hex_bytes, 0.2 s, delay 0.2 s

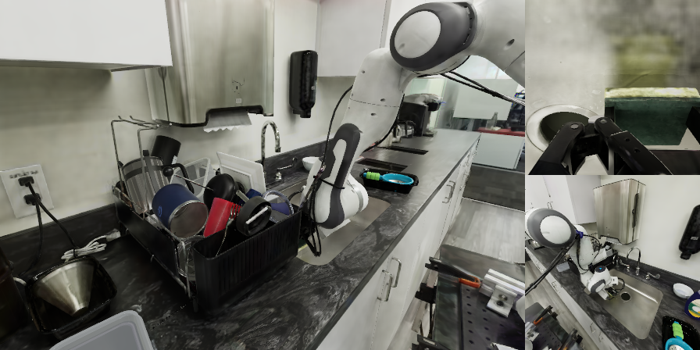R 119 531 748, -20 96 20, -75 -2 -66, 67. Camera 428, 0 34 94, 100 1 0

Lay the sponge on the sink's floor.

80480080A8017F78043C6
